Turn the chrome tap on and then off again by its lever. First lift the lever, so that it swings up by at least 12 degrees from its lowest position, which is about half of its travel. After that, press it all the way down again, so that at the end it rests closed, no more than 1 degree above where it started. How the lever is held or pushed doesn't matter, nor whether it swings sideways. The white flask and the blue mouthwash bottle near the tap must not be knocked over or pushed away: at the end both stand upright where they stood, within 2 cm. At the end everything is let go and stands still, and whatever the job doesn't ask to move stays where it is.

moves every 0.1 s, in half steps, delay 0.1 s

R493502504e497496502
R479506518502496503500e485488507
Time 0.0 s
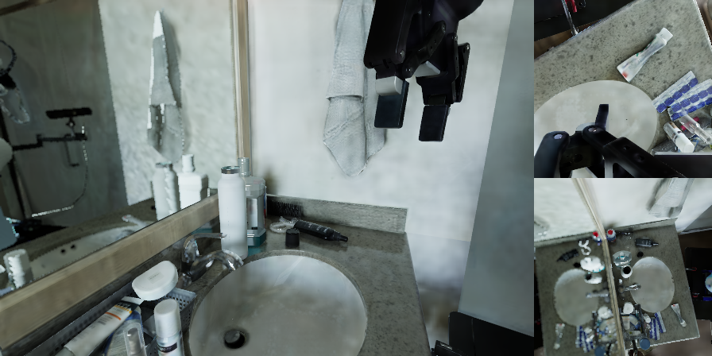C514 R535509312487598485422481440087e654460276

R452514540504492507500e469476518
R424524567508488512500e447462529
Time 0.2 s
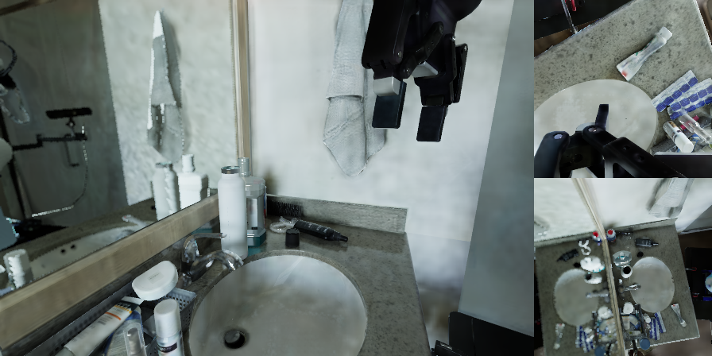C514 R532509314484598486424479439087e652459277

R399538595511484514500e424448541
R383552622514480515500e402440555
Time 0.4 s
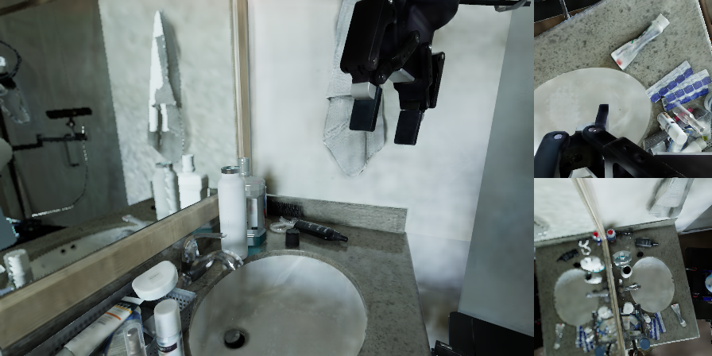C514 R524512320480597489427478435087e648456279

R372564641517476515500e384438567
R367578656521474515500e369440577
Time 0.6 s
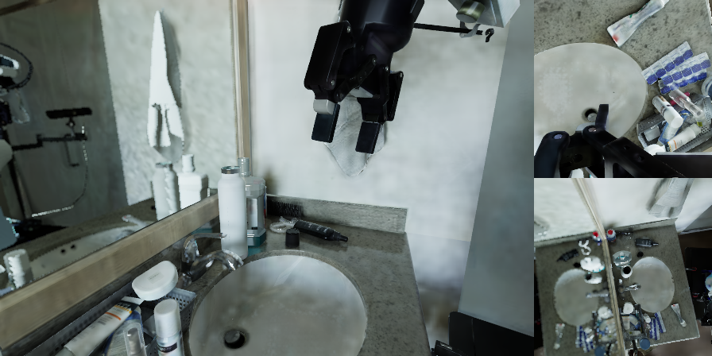C514 R518515327477597491431477432087e643453282

R365586664524472515500e358446586
R369594667527470513500e352456595
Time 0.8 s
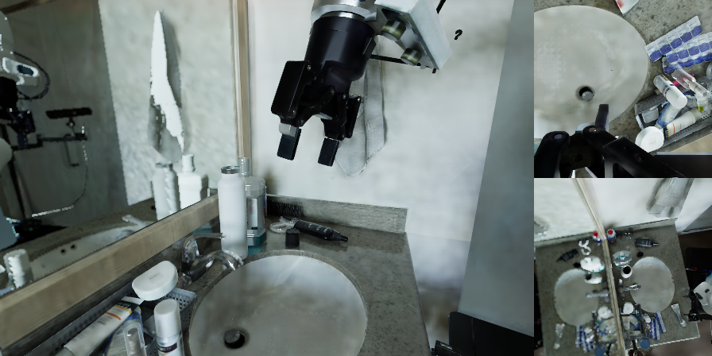C514 R508522338472596495436478426087e634449287

R376602667529470512500e349468598
R388606664531470511500e353482601
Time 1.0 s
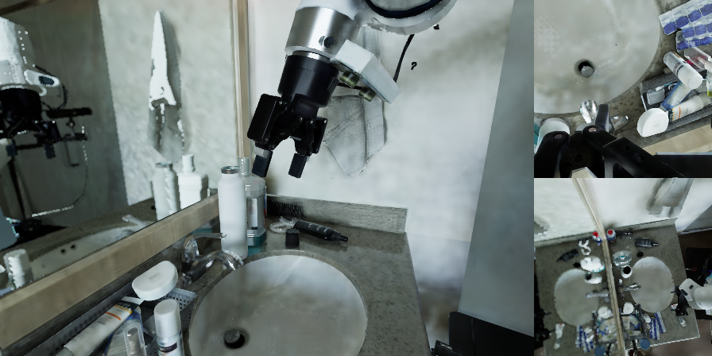C514 R498532353467595501444482419087e622445295

R402608655531470508500e359494599
R418604643530472507500e372506593
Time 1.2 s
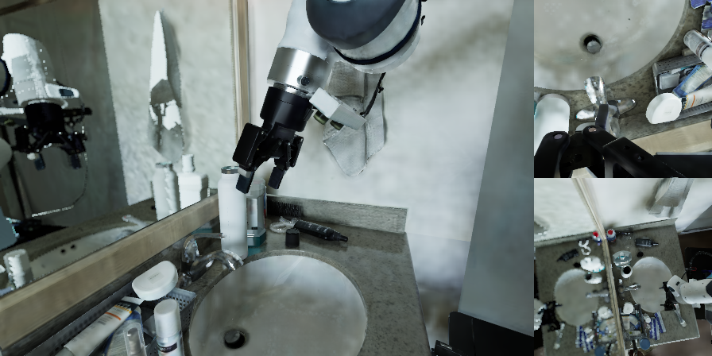C514 R493539361465594505449486415087e614445300

R431596627529474505500e386514585
R445582607527478504500e404518573
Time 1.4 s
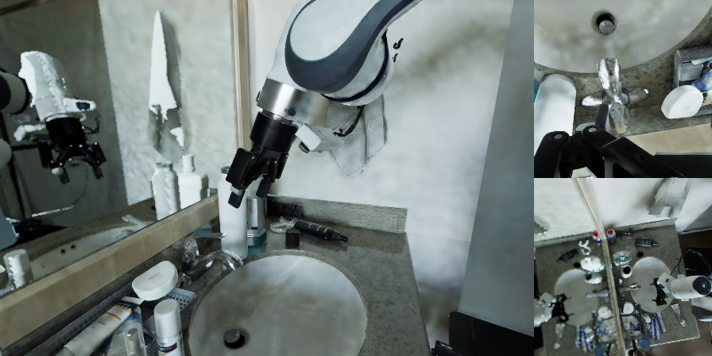C514 R487549372463592511455492411087e604445308

R457562585523482502500e426518559
R469538560517486501500e449514539
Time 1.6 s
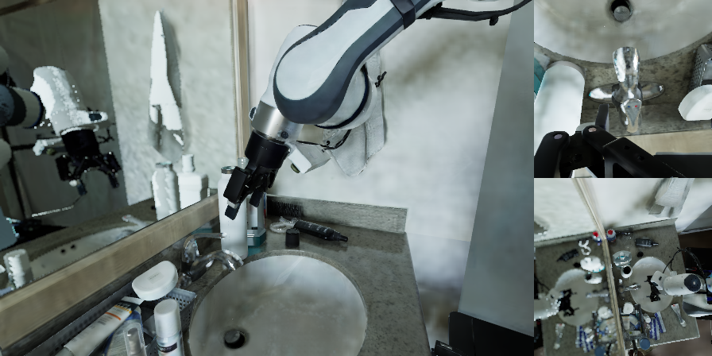C514 R485555377462592513459496409087e599447312

R478514540511490502500e472508523
R486498526508494502500
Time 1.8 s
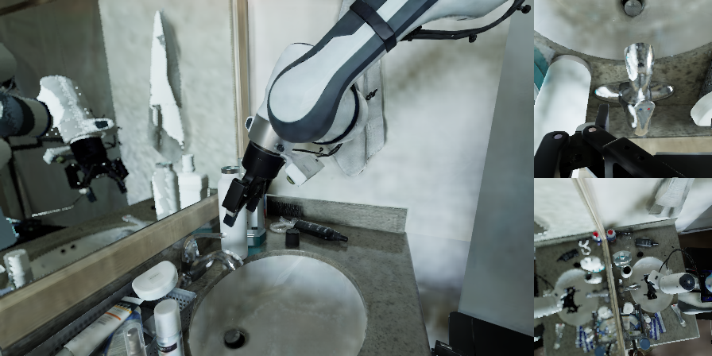C514 R484557379462591514460498408087e597447313

R490490518506496501500
R492488514
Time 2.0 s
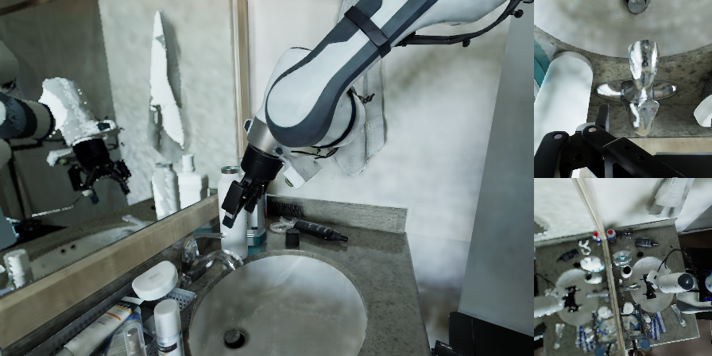C514 R483557380462591515461498408087e596447314

R494490513
R494492513
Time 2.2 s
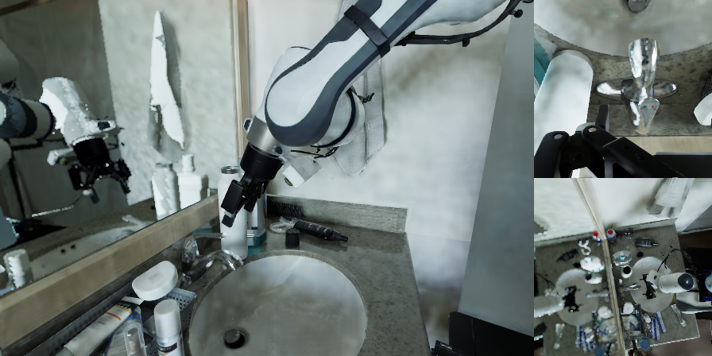C514 R483556380461591515461499408087e596447314

R496494512
R498498508
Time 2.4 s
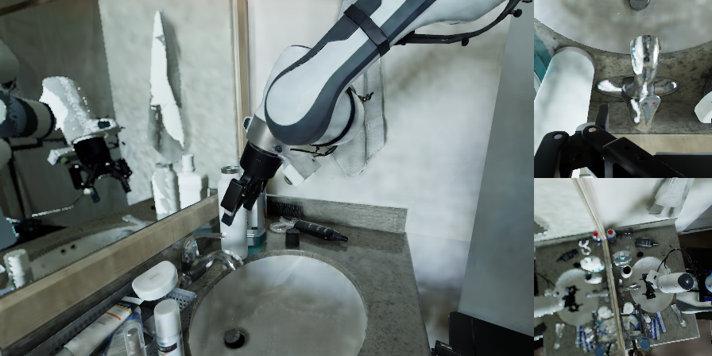C514 R483555381461591516462500408087e596447314

R499500506
hold
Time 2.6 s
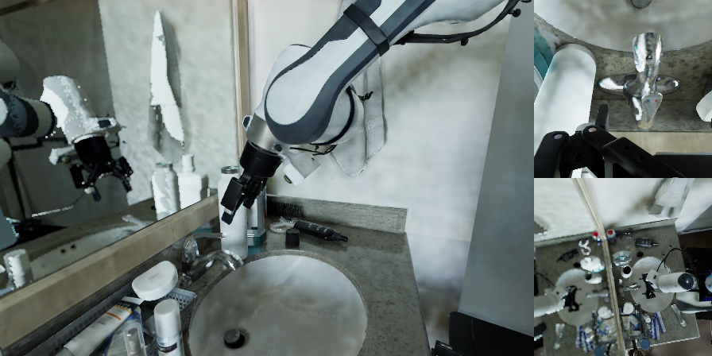C514 R483555381461591516462500407087e596447314

hold
hold
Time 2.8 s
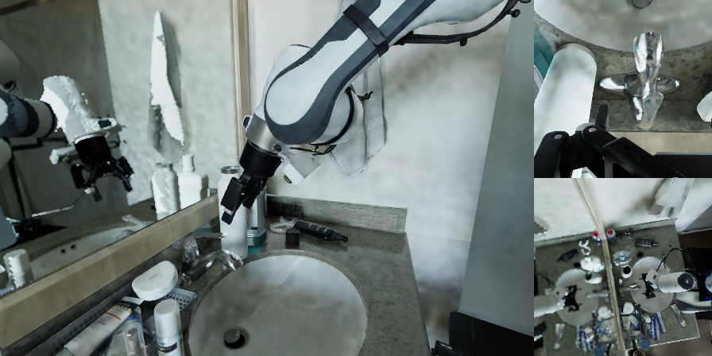C514 R483555381461591516462500407087e596447314

hold
hold
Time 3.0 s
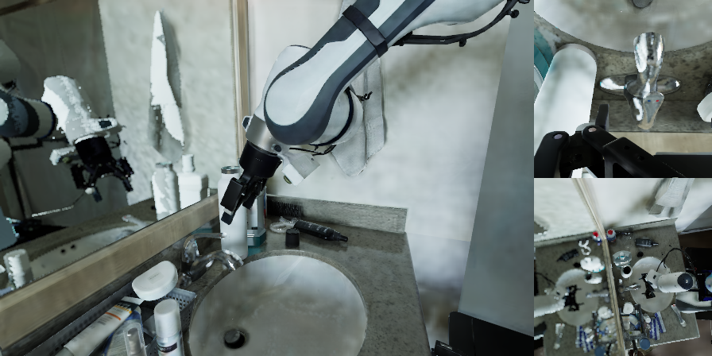C514 R483555381461591516462500407087e596448314

hold
R483524504500500500470
R471542507500500500470
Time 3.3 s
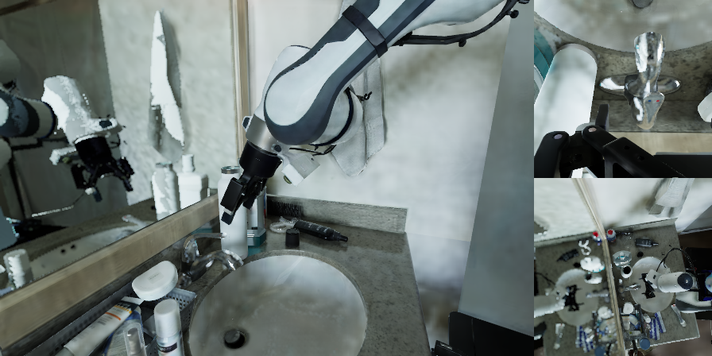C514 R483556382461591516462500407084e595448315

R467546507500500500474
R461550506498500501484
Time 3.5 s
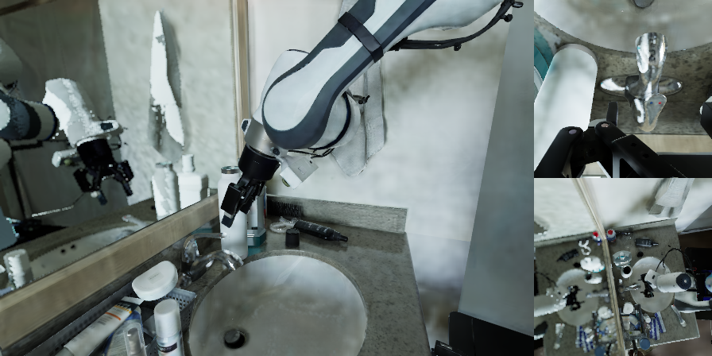C514 R481559383462591516462501407063e593449317

R460546504498500501494
R462538503
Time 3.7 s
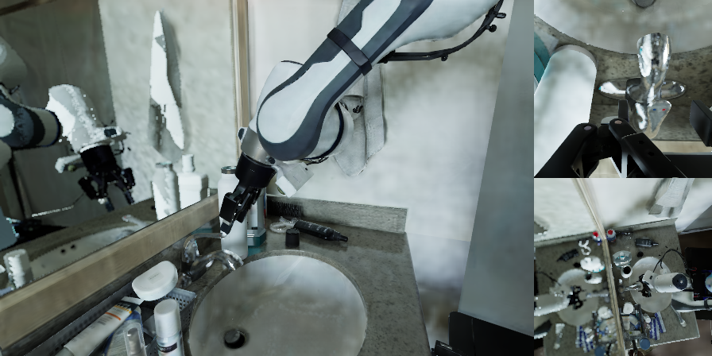C514 R479564383462591516462500407057e589450319

R466530503
R471522499
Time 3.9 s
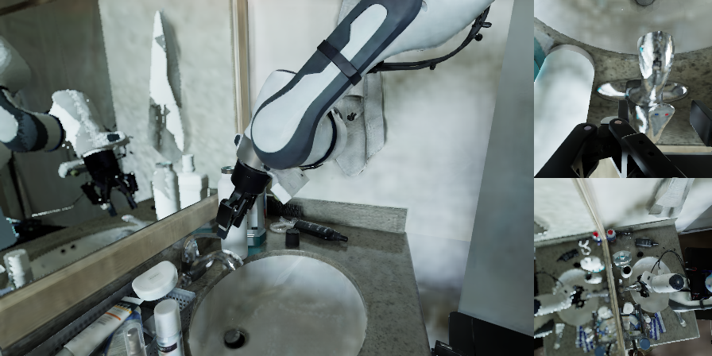C514 R477566384462591516463500407057e587452321

R475516497
R478514495
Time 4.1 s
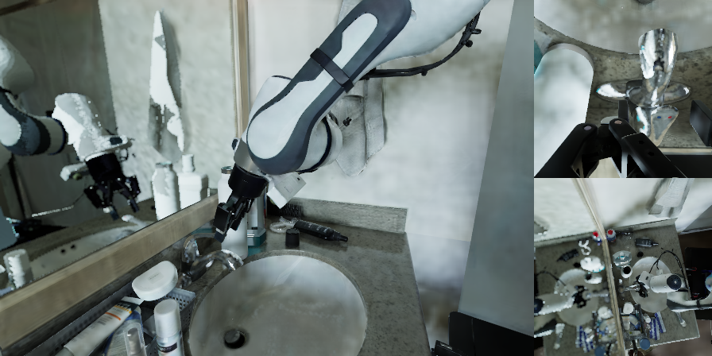C514 R476568385462591516463500407057e585452322

R480514494
R480514494
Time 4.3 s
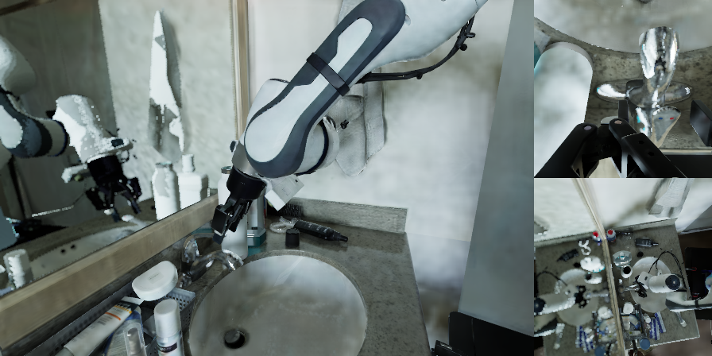C514 R475569385462591516463500407057e584453323

R480514494
R484510494
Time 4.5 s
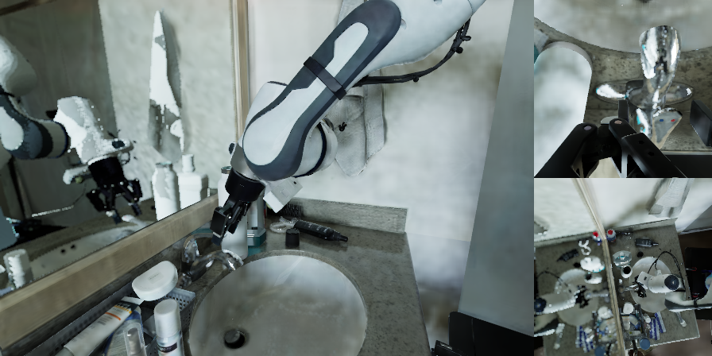C514 R474570385462591515463500407057e583454323

R486506492
R489502490499502503460
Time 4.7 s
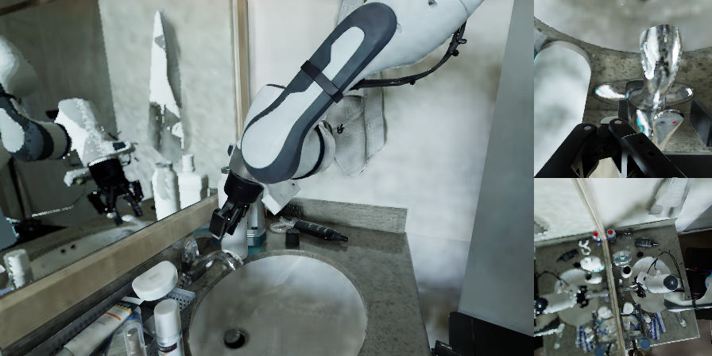C514 R474570385462591515463500407056e583454324

R489498490499502503460
R491498489499502503460
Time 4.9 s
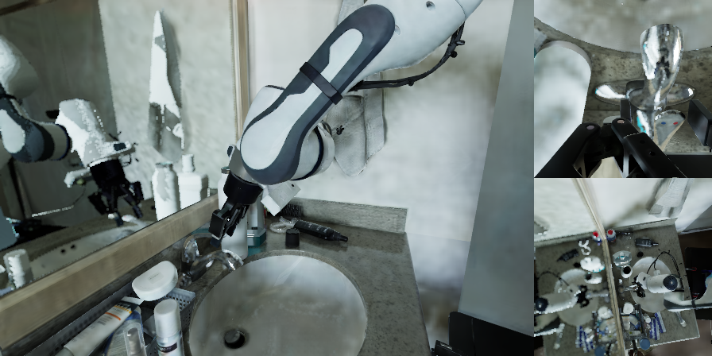C514 R473570385461591516463500407044e582454324

R494498490499502503460
R495498492498502501466
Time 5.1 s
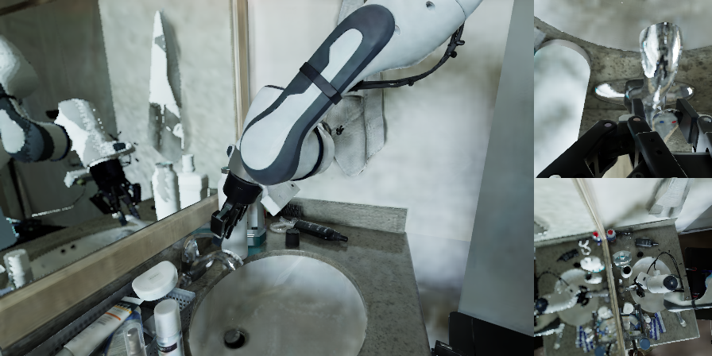C514 R473570385461591515463500407025e582454324

R497498495500502500475
R497498495500502500475
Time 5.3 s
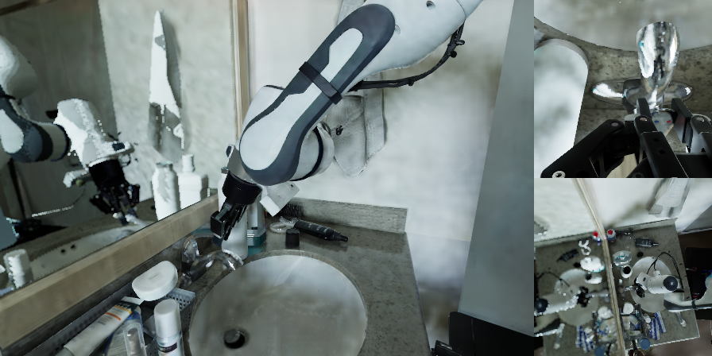C514 R473570385461591516463500407025e582454324

R497498495500502500475
R498498497
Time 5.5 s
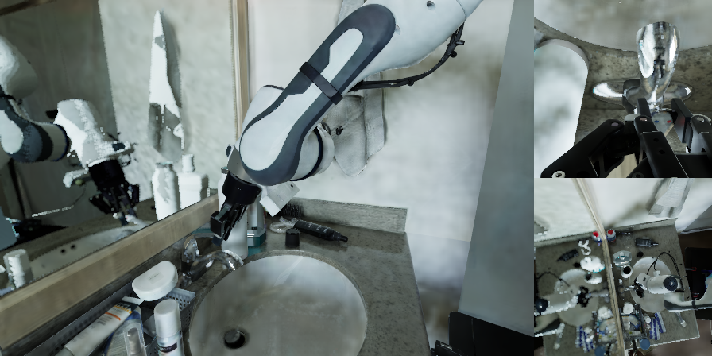C514 R473570385461591516463500407025e582454324

R498498497
R498498497
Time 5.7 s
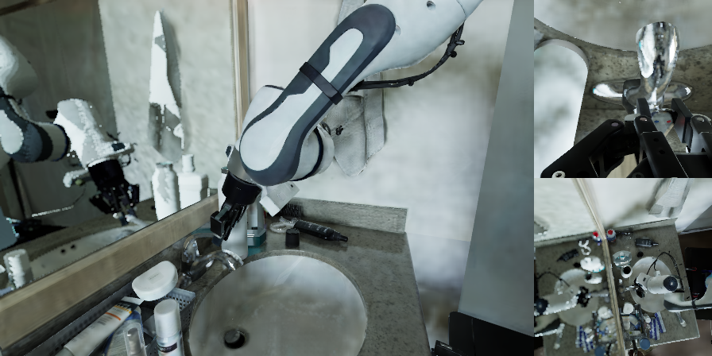C514 R473570385461591516463500407025e582454324

R498498497
R498498497
R498498497
R498498497
R498498497
R498498497
R498498497
R498498497
R498498497
R491484501
R483472506
R476462511
R468452513
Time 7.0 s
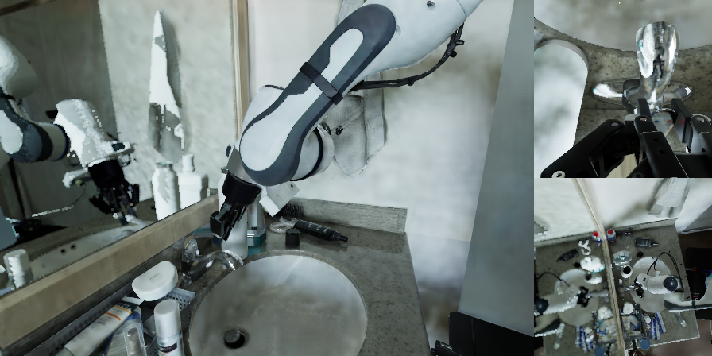C514 R473570385462591515463500407025e582454323

R462446515
R457444518
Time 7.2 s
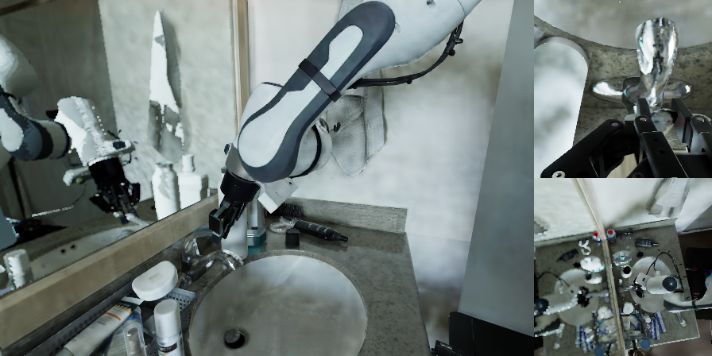C514 R471568385462591515463500407025e582454323

R459450517
R463458516
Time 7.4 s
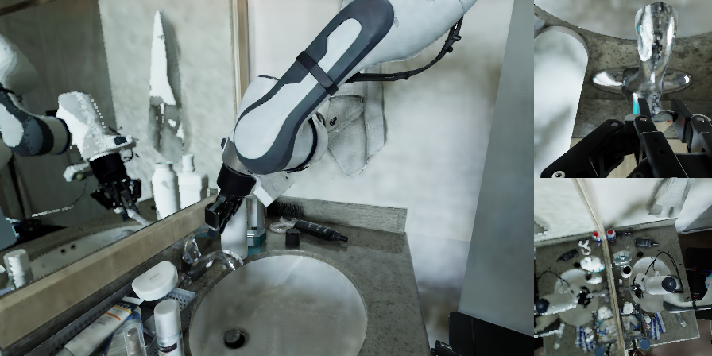C514 R469564386461591516462500407025e582454323

R473472513
R480480510
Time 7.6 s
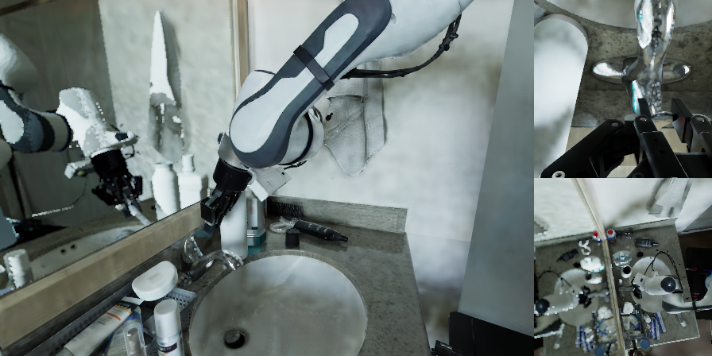C514 R467563387461591516462500407025e582454323

R485486507
R488488508
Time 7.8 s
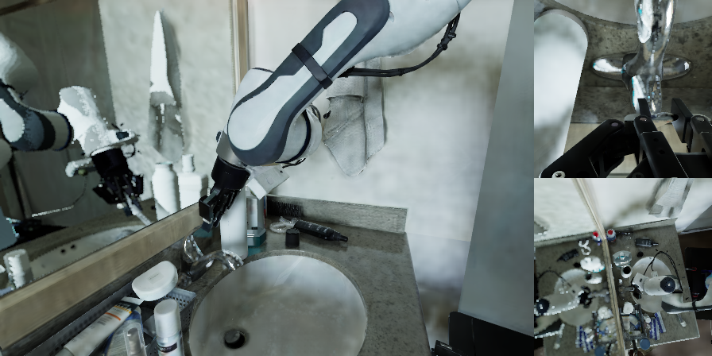C514 R467563387461591516462500407025e582454323

R490490506
R492490505
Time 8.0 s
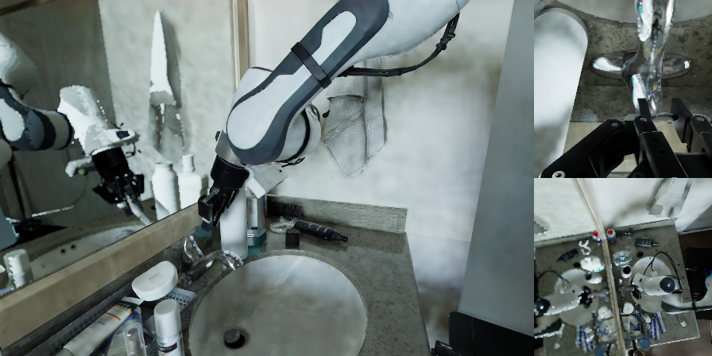C514 R466562387461591516462500407025e582454323

R493492504
R498496504
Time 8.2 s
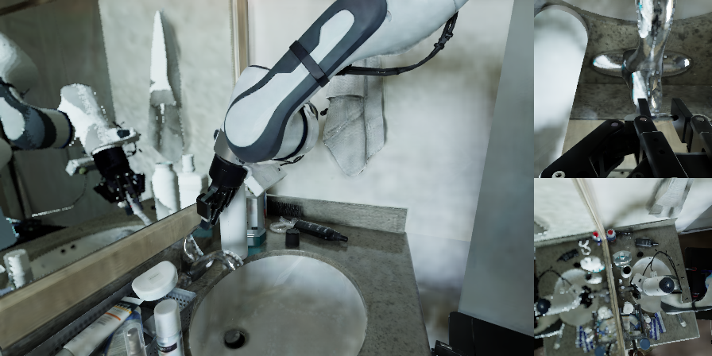C514 R466562387462591516462500407025e581454323

R498496504
R498496504
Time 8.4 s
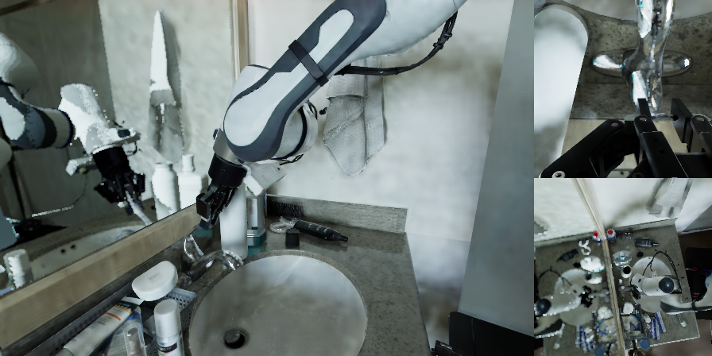C514 R466562387462591516462500407025e581454323

R511508495
R524520489
R535534485
R545546481
R551554479
